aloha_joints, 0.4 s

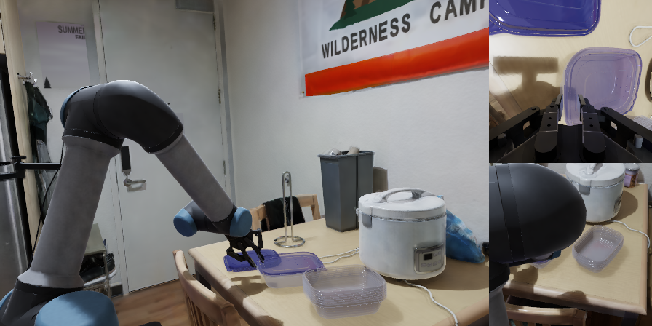R joints -152 -66 115 -159 -112 -44, 509 319 81, 46 -18 -87, 80 -33 50, 22. Camera 19 -583 507, 46 88 -11, 88 -47 -6
[-2.648, -1.153, 2.014, -2.782, -1.962, -0.760, 0.26]

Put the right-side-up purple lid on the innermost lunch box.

[-2.645, -1.205, 1.999, -2.712, -1.963, -0.757, 0.71]
